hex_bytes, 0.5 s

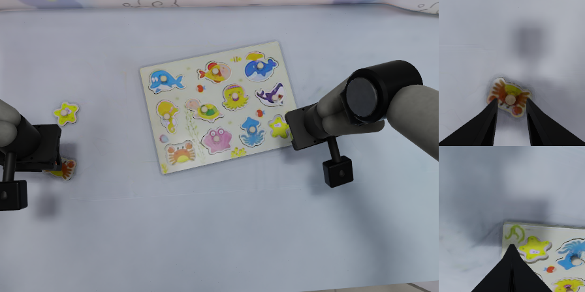R 198 581 113, 0 100 2, -95 1 -30, 0. L -282 580 43, 2 94 -33, -100 0 -6, 32. Camera 620, 6 99 14, 100 -6 0

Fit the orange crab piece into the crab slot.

8107E58B2800800800FFF7CF8128B87F87FF7F7A4F
